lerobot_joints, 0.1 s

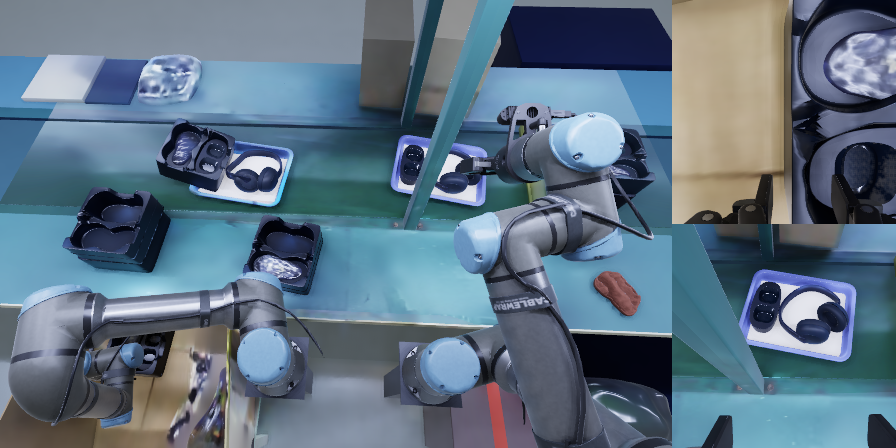R joints -73 -53 -110 -78 84 14, 372 -266 447, 51 2 -86, 2 -100 0, 88. L joints 15 -159 -100 -12 89 16, -12 792 -322, 4 1 -100, 100 -2 4, 42. Camera -96 33 1068, 46 3 -89, 5 -100 -1
{"right_j1.pos": -72.6, "right_j2.pos": -53.5, "right_j3.pos": -110.2, "right_j4.pos": -78.0, "right_j5.pos": 83.6, "right_j6.pos": 14.0, "right_grip.pos": 100, "left_j1.pos": 14.9, "left_j2.pos": -159.1, "left_j3.pos": -100.1, "left_j4.pos": -12.1, "left_j5.pos": 89.1, "left_j6.pos": 15.9, "left_grip.pos": 48}

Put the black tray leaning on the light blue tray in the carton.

{"right_j1.pos": -72.6, "right_j2.pos": -53.5, "right_j3.pos": -110.2, "right_j4.pos": -78.0, "right_j5.pos": 83.6, "right_j6.pos": 14.0, "right_grip.pos": 100, "left_j1.pos": 14.9, "left_j2.pos": -151.7, "left_j3.pos": -104.1, "left_j4.pos": -15.5, "left_j5.pos": 89.1, "left_j6.pos": 15.9, "left_grip.pos": 48}
